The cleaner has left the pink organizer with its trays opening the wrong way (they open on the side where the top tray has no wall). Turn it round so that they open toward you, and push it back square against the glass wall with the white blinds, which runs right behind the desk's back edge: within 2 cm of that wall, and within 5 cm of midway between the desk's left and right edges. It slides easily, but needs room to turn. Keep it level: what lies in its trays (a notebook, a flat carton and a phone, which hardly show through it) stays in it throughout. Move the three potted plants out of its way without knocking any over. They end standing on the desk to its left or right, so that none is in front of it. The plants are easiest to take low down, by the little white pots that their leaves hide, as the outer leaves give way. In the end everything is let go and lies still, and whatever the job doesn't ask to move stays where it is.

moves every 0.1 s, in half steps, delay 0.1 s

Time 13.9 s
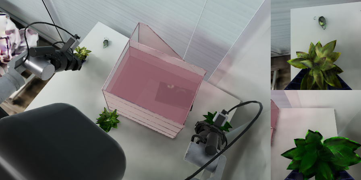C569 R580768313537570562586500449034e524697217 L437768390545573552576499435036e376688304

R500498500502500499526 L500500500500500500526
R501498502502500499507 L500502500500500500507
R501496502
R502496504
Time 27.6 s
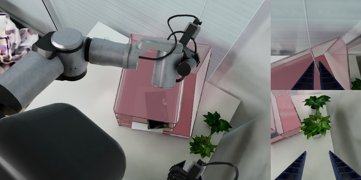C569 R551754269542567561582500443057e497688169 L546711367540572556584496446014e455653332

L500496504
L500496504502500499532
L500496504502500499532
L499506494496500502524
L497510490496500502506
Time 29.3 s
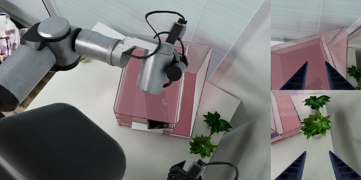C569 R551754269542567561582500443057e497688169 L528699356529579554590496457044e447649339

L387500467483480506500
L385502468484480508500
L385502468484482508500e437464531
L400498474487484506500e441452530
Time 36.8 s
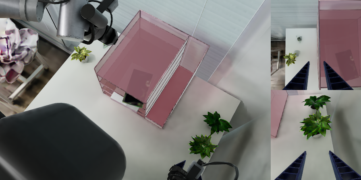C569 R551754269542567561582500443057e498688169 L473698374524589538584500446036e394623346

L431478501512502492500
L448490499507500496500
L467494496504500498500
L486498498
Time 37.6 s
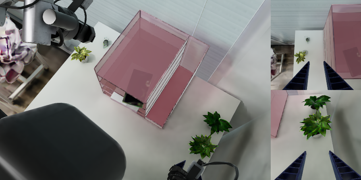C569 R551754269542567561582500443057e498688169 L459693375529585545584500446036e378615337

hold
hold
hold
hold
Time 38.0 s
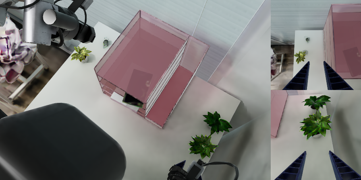C569 R551754269542567561582500443057e498688169 L459693375529585545584500446036e378616338

hold
hold
hold
hold
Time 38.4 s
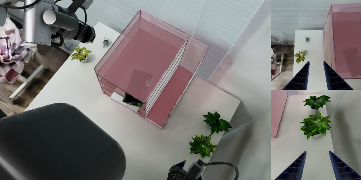C569 R551754269542567561582500443057e498688169 L459693375529585545584500446036e378616338

hold
hold
hold
hold
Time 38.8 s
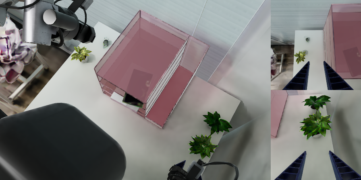C569 R551754269542567561582500443057e498688169 L459693375529585545584500446036e378616338

done
